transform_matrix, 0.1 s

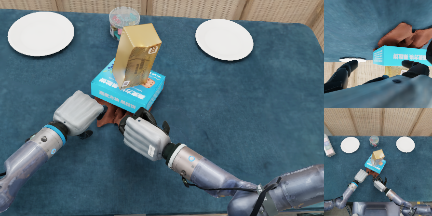R 377 -38 88, 80 -15 -58, 20 98 2, 83, tips 1 82 134, -7 150 144, -15 78 92, -30 79 75, -45 80 65. L 398 101 25, 16 -30 -94, 82 -50 29, 33, tips -4 94 119, 12 122 145, 15 82 86, 30 78 74, 46 79 67. Camera -10 7 733, 55 -11 -83, -3 -99 10
right matrix: -0.569 0.197 0.798 0.377 0.131 0.980 -0.148 -0.038 -0.812 0.020 -0.584 0.088; gripper: 0.083; thumb: 0.001 0.082 0.134; index: -0.007 0.150 0.144; middle: -0.015 0.078 0.092; ring: -0.030 0.079 0.075; little: -0.045 0.080 0.065
left matrix: 0.554 0.818 0.155 0.398 0.815 -0.496 -0.298 0.101 -0.167 0.292 -0.942 0.025; gripper: 0.033; thumb: -0.004 0.094 0.119; index: 0.012 0.122 0.145; middle: 0.015 0.082 0.086; ring: 0.030 0.078 0.074; little: 0.046 0.079 0.067

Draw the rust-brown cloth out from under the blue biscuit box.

right matrix: -0.556 0.154 0.816 0.392 0.042 0.987 -0.157 -0.024 -0.830 -0.053 -0.556 0.080; gripper: 0.081
left matrix: 0.558 0.815 0.156 0.400 0.813 -0.499 -0.299 0.098 -0.166 0.293 -0.941 0.018; gripper: 0.030; index: 0.012 0.123 0.145
